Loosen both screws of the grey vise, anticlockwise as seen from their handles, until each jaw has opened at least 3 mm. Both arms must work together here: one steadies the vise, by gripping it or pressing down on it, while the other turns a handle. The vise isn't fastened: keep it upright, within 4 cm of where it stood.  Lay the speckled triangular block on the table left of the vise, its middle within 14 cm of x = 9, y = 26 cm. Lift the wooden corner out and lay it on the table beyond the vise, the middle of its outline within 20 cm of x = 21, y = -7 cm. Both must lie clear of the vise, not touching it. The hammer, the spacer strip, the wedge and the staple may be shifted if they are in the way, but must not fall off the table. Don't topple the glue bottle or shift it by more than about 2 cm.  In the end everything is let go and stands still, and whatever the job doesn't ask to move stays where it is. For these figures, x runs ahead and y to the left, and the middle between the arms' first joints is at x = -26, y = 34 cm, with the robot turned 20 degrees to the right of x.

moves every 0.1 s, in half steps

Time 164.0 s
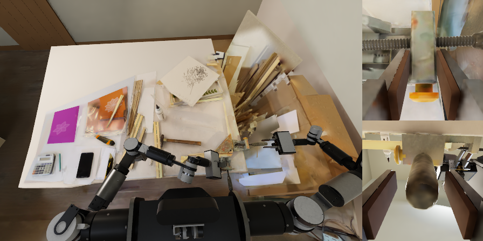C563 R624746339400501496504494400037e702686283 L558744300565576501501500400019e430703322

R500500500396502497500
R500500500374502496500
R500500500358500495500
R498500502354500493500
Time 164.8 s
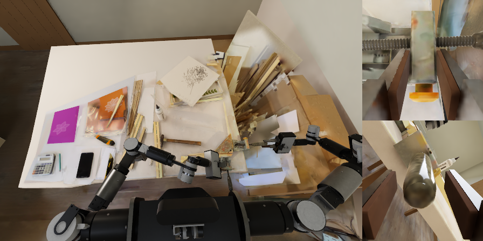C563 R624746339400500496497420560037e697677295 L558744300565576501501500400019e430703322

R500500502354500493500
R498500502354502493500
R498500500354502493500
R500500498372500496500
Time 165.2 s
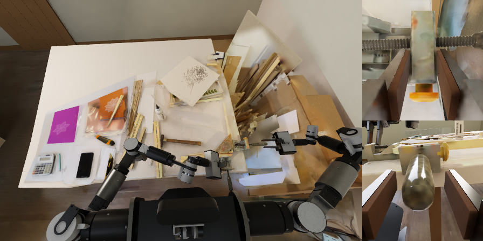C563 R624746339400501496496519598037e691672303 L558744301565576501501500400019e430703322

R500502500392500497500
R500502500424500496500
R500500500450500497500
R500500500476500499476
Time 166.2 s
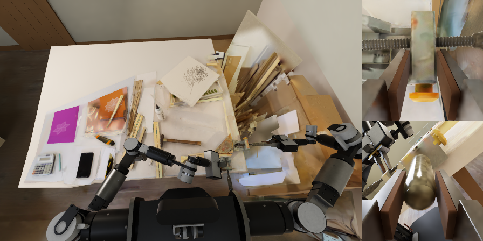C563 R624746339400501496497564577022e687670307 L558744300565576501501500400019e430703322

R500500500536500500490
R500500500560500501490
R500500500582498504490
R500500500600498505490
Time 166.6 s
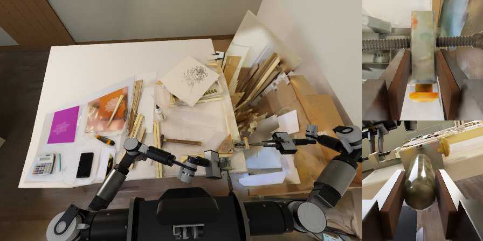C563 R624746339400501495496516599022e690672303 L558744300565576501502499400019e430703322

R500500500612500506490
R500500500614500506490
R500500500614500504490
R502500500614500504490
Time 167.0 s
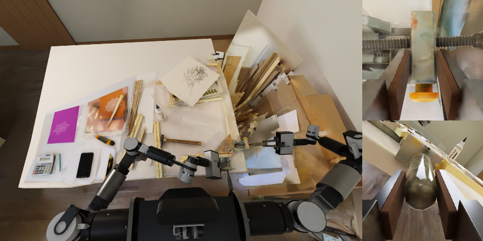C563 R624746339400501496496433575022e695675297 L558744300565576501502499400019e430703322

R502500502614498506490
R500500502614498506490
R500500500614500506490
R502500500614500506490
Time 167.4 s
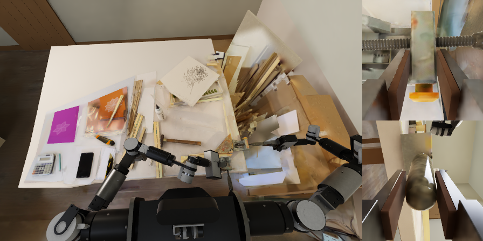C563 R624746339400501495499400495022e698678292 L558744300565576501502499400019e430703322

R502500500614500506490
R500498500616500506490
R500498500616500504490
R500500500614500504490
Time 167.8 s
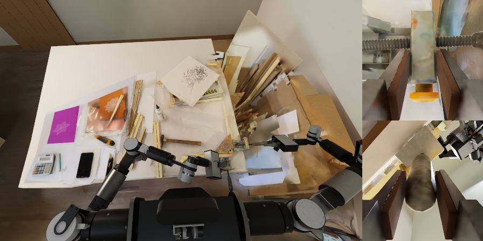C563 R624746339400501496503442418022e700682287 L558744300565576501502500400019e430703322

R502500500614498506490
R500500500598498505490
R500500500584500504490
R500498500560500503490
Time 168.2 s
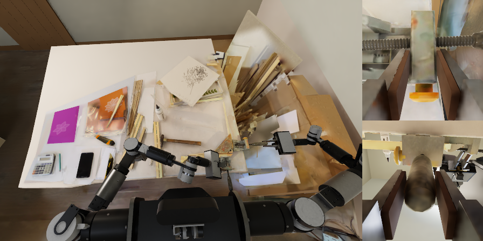C563 R624746339400501496505509401022e702684285 L558744300565576501501500400019e430703322

R500498500538500502490
R500500500518500501521
R500500500504500500521
R500500500500500500509
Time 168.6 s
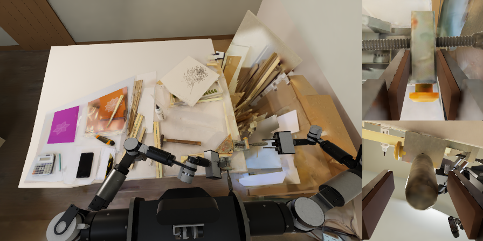C563 R624746339400501496504521402041e702685284 L558744300565576501501500400019e430703322

hold
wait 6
R508500500
R514500501
R530500502
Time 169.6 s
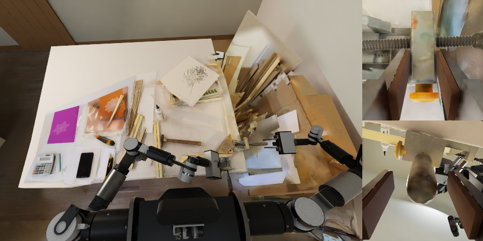C563 R627746339400501495505521402041e702684284 L558744300565576501501500400019e430703322

R542500502
R546500498456500498500
R548500494410502495500
R523500475400502507500
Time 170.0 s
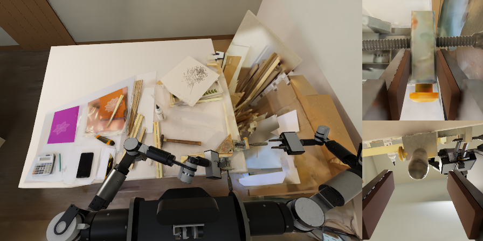C563 R636746338400499496504477403041e702684285 L558744300565576501501500400019e430703322

R496500456399506517500
R479502439397502521500
R469500430397498527500
R465500430398494529500
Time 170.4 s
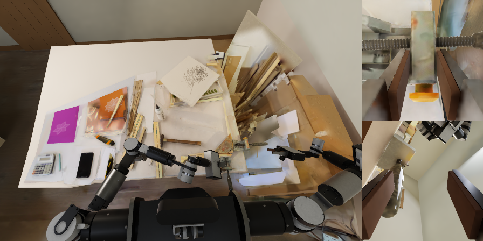C563 R631745325402481504514416448041e702685284 L558744300565576501501500400019e430703322

R465500430398490529500
R464502430400484531500
R464502430402480535500
R463502432402478533500
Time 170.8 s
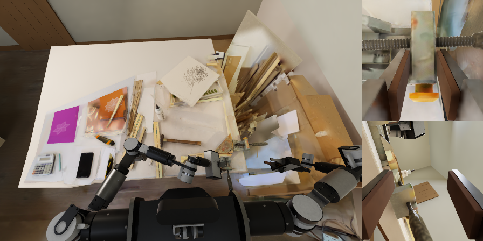C563 R623745310408464513538410522041e701690286 L558744300565576501501500400019e430703322

R461504432402476531500
R461504432401480527500
R461506432399482523500
R459504434399482527500
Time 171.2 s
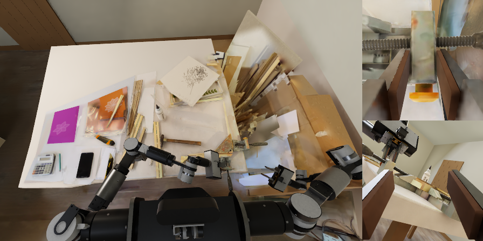C563 R615746296413461529544462581041e699696289 L558744300565576501501500400019e430703322

R457504436400482531500
R453504442402484537500
R449502447404486541500
R444502451403490547500
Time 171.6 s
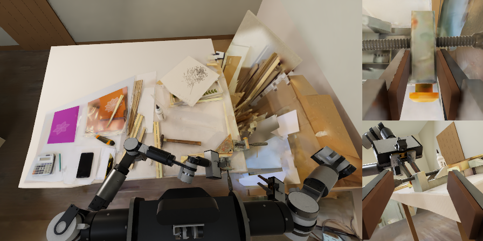C563 R604746284420465548533540585041e694709293 L558744300565576501501500400019e430703322

R442500455403492549500
R438498459405496555500
R436498463409500559500
R432498464413502566500
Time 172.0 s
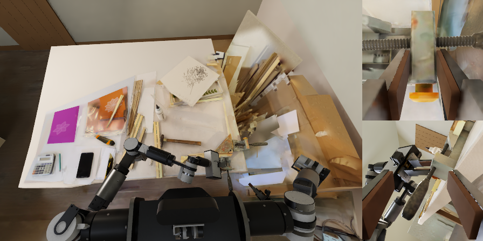C563 R591746276432474569500593536041e682735291 L558744300565576501501500400019e430703322

R430494468416506570500
R427494470422510576500
R427494470426512580500
R429494472432512585500
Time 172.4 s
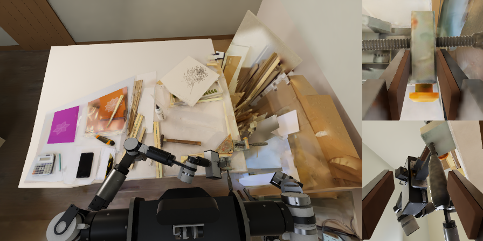C563 R576745271451484586446582484041e660764275 L558744300565576501501500400019e430703322

R431494474436514587500
R443496477443512591500
R453496480449510594500e379554444
R467496486457504594500e399534473
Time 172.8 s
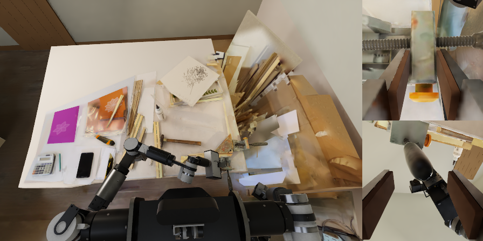C563 R565744266466493594407516467041e636779261 L558744300565576501501500400019e430703322

R478496493461502596500
R490498497479500551500
R496498498497500510500
hold
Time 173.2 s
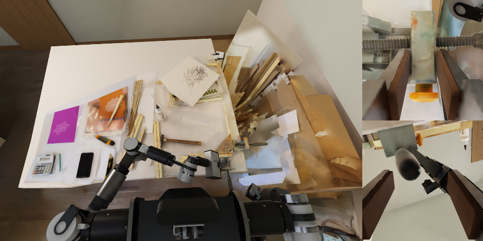C563 R563744266468494595407482468041e627781259 L558744300565576501501500400019e430703322

hold
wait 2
R501502512494514500500
R503504524490526497500
R500504536488534497500
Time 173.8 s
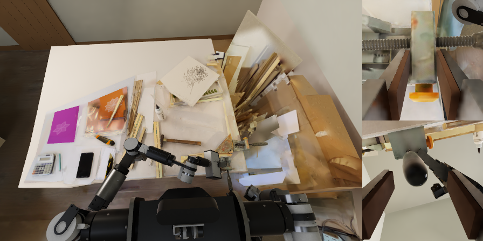C563 R564744269481499598403482481041e623782256 L558744300565576501501500400019e430703322

R502506546488540499500
R500504542492524500500
R498500534498506500500
R499500520500500500472
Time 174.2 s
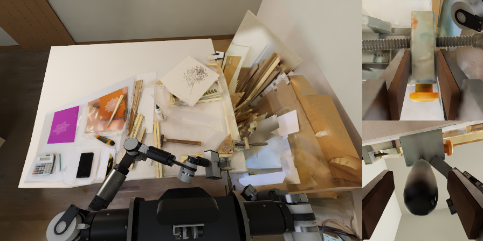C563 R564745277495504600402482496033e617782255 L558744300565576501501500400019e430703322

R500500506500500500472
R500500500500500500488
R500500500500500500493
R500500500500500500493
R500500500500500500493
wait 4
R500500500501500480490
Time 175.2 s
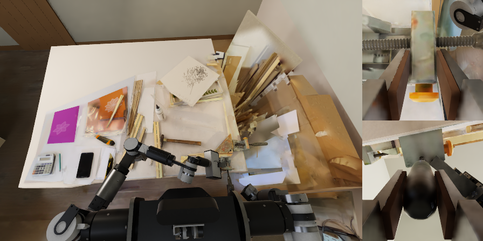C563 R564745278495504600401485496021e618782255 L558744301565576501501500400019e430703322

R500500500502498460490
R500500500503498434490
R500500500504498412490
R500500498505496392490
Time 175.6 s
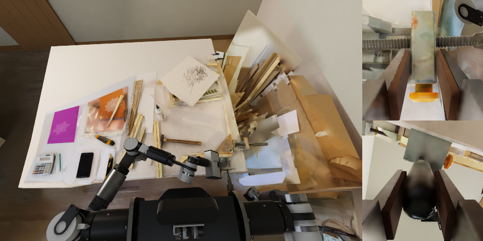C563 R564745278496504600409542494021e622782250 L558744301565576501501500400019e430703322

R502500498506494376490
R502502500506496374490
R500502500506496374490
R500502498504496374490
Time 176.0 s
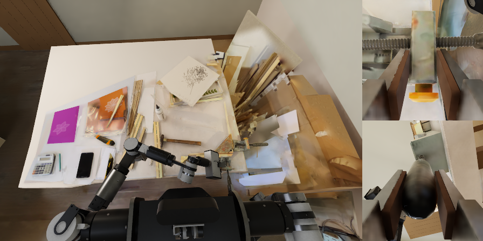C563 R564745278495503600484599496021e630781241 L558744301565576501501500400019e430703322

R500502498504496372490
R500502500504496374490
R502502500504496374490
R502504498506496374490
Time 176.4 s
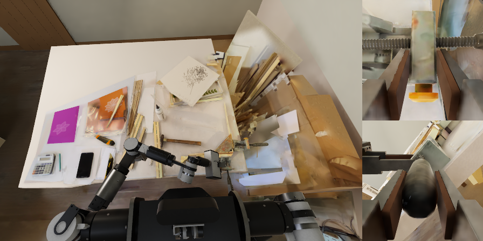C563 R564744278495503600574568501021e636779231 L558744301565576501501500400019e430703322

R502504498506494374490
R502504498504496372490
R500504498504496374490e516488461
R500504500504496390490e511490473
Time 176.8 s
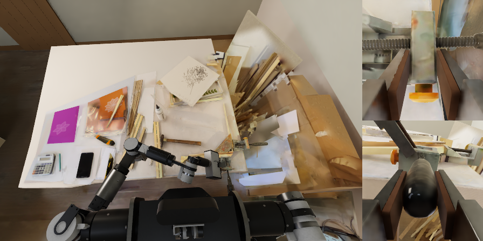C563 R564744277495503600598479506021e641776223 L558744300565576501501500400019e430703322

R500502500503498406490
R502502500503498434490
R502504500502498458490
R500504500499500478518
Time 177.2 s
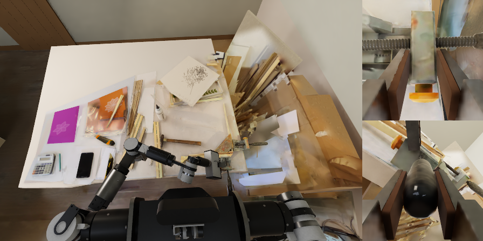C563 R564745277495503600578438506025e643774219 L558744301565576501502499400019e430703322

R500502500498500496518e496504506
R500500500500500500508e497504510
hold
hold
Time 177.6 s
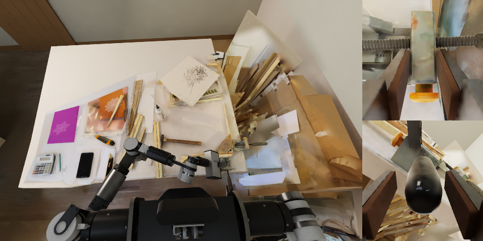C563 R564745277495504600578437506037e642775220 L558744301565576501502499400019e430703322

hold
R500500500499500526500
R500500500497502552500
R500500500496504586500
R500500500494504614500
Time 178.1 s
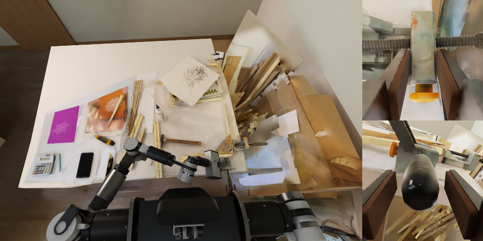C563 R564745277496504600599485505037e640777225 L558744301565576501502499400019e430703322

R498498500495504640500e464522568
R498498500494506658500e456522576
R496498502493506670500
R496498502493506678500
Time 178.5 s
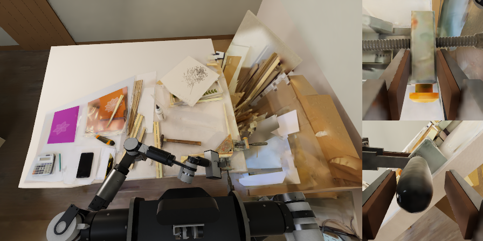C563 R564745277496504600559581499037e633780238 L558744301565576501502500400019e430703322

R498498500493506686500e449512567
R498498500490506696500e444510569
R498498500490508706500e440508569
R498498500491508714500e436506569
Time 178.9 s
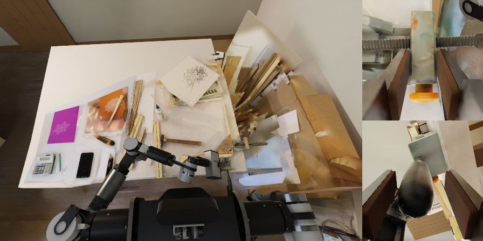C563 R564745277495504600454589494037e624782248 L558744301565576501502500400019e430703322

R498498500491508724500e432502571
R496498502490508734500e428498570
R496498502490508742500e424496570
R498498502489510752500e422492568
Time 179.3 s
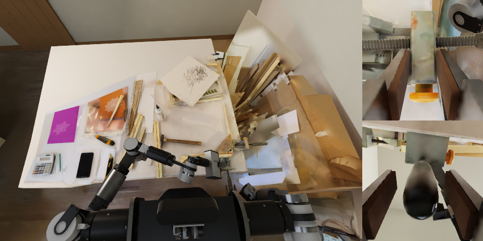C563 R564745277495504600400498496037e614782258 L558744301565576501502500400019e430703322

R498498500490508740500e431490559
R498498500491508726500e444490545
R498500500493506686500e462494530
R498500500493506646500e477496519
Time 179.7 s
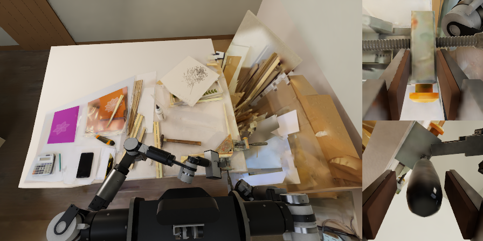C563 R564745277495504600455411501037e607781264 L558744301565576501502500400019e430703322

R498500500496502584476e488498509
R498498500499500522475
R500498502500500502489
R502502500500500500493
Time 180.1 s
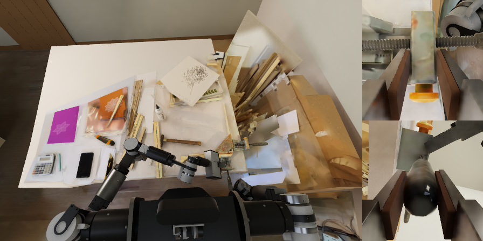C563 R563744277495504600477403502021e605781265 L558744301565576501501500400019e430703322

R502502500500500500493
R500502500500500500492
R500502500501500480490
R500500500502500462490
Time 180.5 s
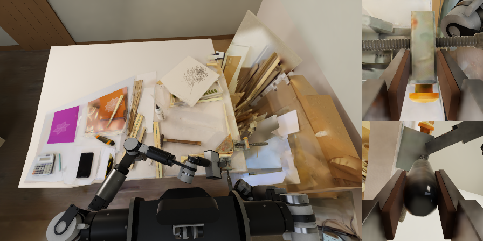C563 R563745277495503600467406502021e607781264 L558744301565576501501500400019e430703322

R502502500503498436490
R502502500504498416490
R502502500505498398490
R502502500504496384490
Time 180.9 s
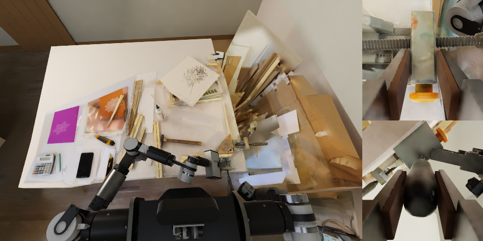C563 R563745277495503600414449497021e614782259 L558744301565576501501500400019e430703322

R502502500504496382490e553504451
R502502498506496382490e551502451
R502502498506496380490
R502502500506496380490
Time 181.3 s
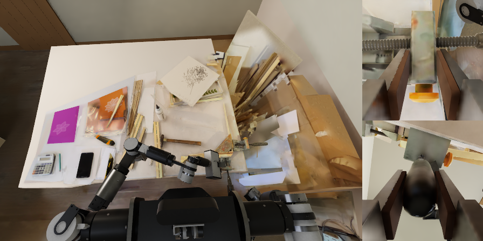C563 R564745277495503600408539494021e623782249 L558744301565576501501500400019e430703322

R502502500506496382490
R502502500504496382490
R500502500504498382490
R500502498506496382490
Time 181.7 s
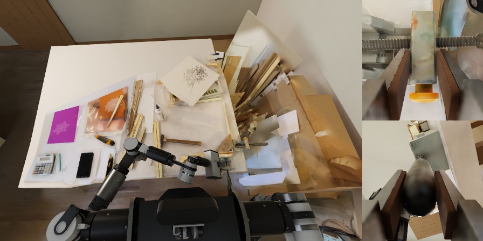C563 R563745277495504600476597495021e630781240 L558744301565576501501500400019e430703322

R502502498506496380490
R502502500506496380490
R502502500504496382490
R502502498504496382490
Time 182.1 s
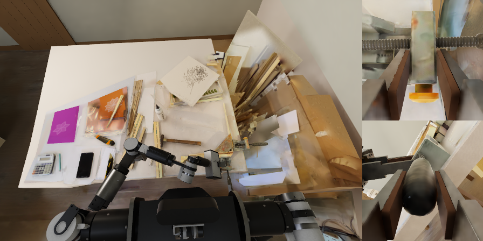C563 R564744277495504600563577500021e636779231 L558744301565576501501500400019e430703322

R500504498506496382490
R502504500506496382490
R502502500504496380490
R502502498504496380490e514488469
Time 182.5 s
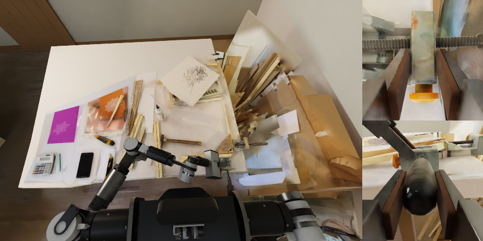C563 R564744277495504600600496505021e641776222 L558744301565576501502500400019e430703322

R502504498505498398490e509492478
R500504500504498414490
R500502500501498438490
R502502500500498460490
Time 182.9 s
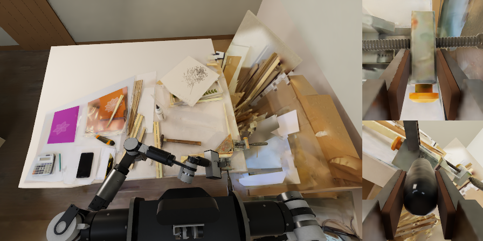C563 R564744277495503600581442506021e643774217 L558744301565576501502500400019e430703322

R502502500501500480521e500502506
R500502500500500496521e495504510
R498500500500500500510
hold
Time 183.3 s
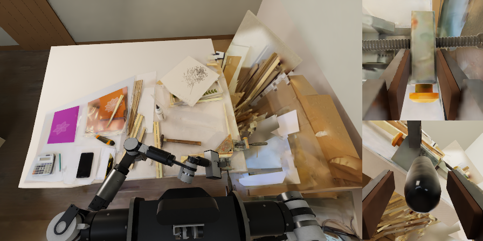C563 R564745277495504600578437506041e643774217 L558744301565576501502499400019e430703322

hold
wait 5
R501500488 L500500500500500500522
R501498476 L500500500500500500522
R502498452 L500500500500498500509
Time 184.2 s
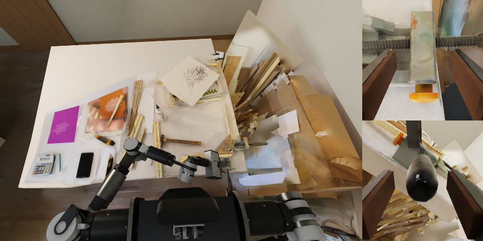C563 R564745273496504600578437506041e644773217 L558744301565576501501500400040e430703322

R505498432 Le498478506
R519494449515484483500e555486523 L496484500e495462510
R531490472530470465500e608476580 L492466502
R548486498546460460500 L480434501
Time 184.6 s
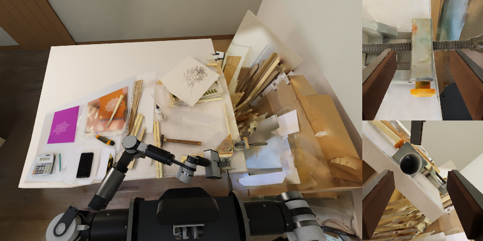C563 R569743264480490597565425505041e658767224 L557739300565576501502500400040e428697324

R559486517556454461500 L468410502
R563484527562456463500 L440410507502492502500
R560480533566460465500 L415416512504484504500e443410523
R556476541564458463500 L403420517504482506500e431404523
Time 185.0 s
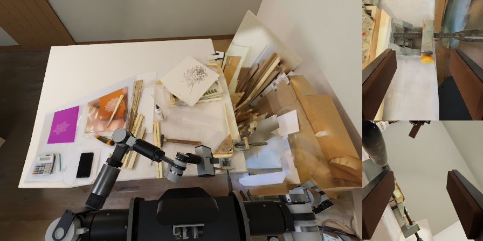C563 R581738269444460572544412485041e689741257 L542720302562578507509501400040e420683328

R554476545560458457500e600294617 L395424521504482506500
R553472553558458457500e584274574 L393426517504482506500
R551468559558456459500 L395428517504482506500
R547466564564456463500 L395430521504482504500
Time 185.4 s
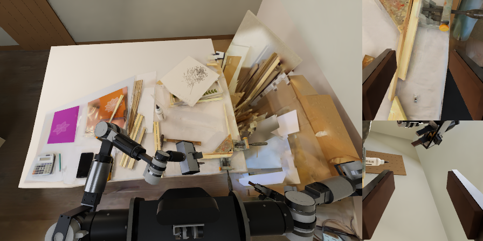C563 R591733280413459528527414458041e705699270 L519705306557581517522504403040e404668330

R541466568566456467500 L393432523504482504500
R527470569566456467500 L391434524504482506500
R516472571566458469500 L391436526504482506500
R504474572564464461500 L390440528504480506500
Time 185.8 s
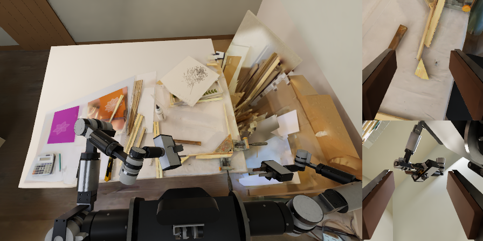C563 R596727294404481482527434430041e708681266 L495692312550583526535508407040e387658328

R492478574564468453500 L390442530504480506500
R482478575564464455500e483458559 L388444532506480506500
R474482575562460457500e467448598 L386446534506480506500e427480482
R466488572560454459533 L386448536504478506500e431490482
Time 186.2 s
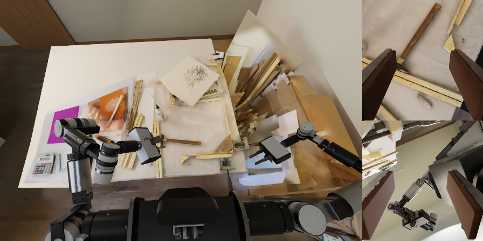C563 R592724309414527456532462413051e703671279 L469680319540584536548514413040e371651324

R462494570556450463533 L390450536502480504500
R458502568558456461512 L388450536504480506500
R455508568564464459500 L386450536504478506500
R453512564564462459500 L394454535504480504500
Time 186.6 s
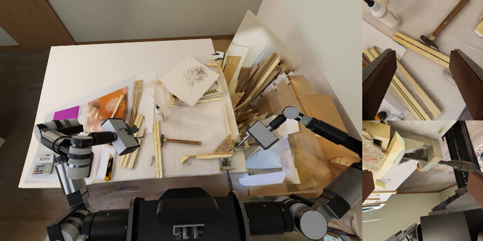C563 R584726324444571456552489416073e686656301 L445670327530585543559519421040e355648319

R453516562560460459500e394394573 L400456533504482504500e447500477
R451518560556456455500e368388573 L431468523504486504500e471502486
R451520558552452453500 L461480514502492502500
R453520552544452456500 L482490507
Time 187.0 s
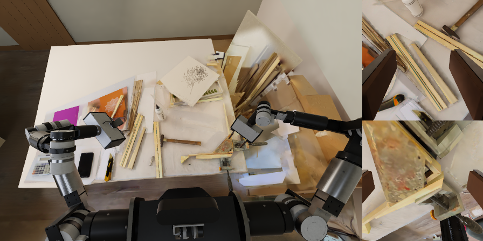C563 R574730337484597479577499436073e660637316 L431665332523585546564522427040e349649316

R458518546536452460500e348434544 L498496500
R470512531523452473500e387456526
R483506519513454483500
R492504510504476492500
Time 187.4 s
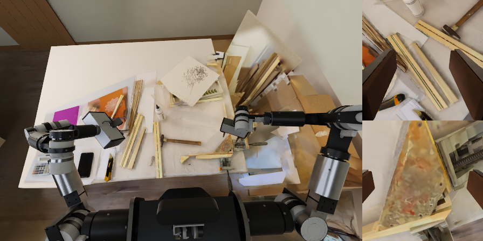C563 R569733343506600494593492463073e639629322 L431664332523585546565522427040e348648316

R496502502
hold
hold
hold
R500520496
